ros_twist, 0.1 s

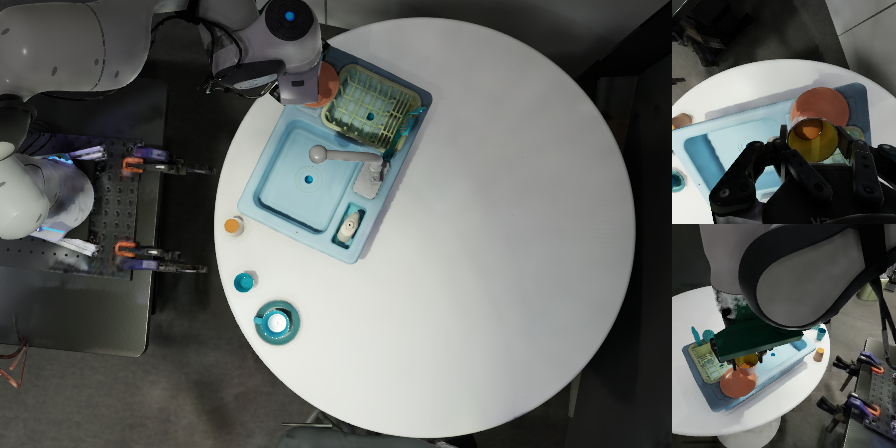R 502 238 184, 1 0 -100, 61 79 1, 58. Camera 591 -130 1516, 0 7 -100, 100 7 0

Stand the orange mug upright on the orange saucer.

twist: {linear: {x: 0.015, y: 0.024, z: -0.031}, angular: {x: -0.02, y: -0.02, z: 0.01}}
gripper: {position: 0.018}
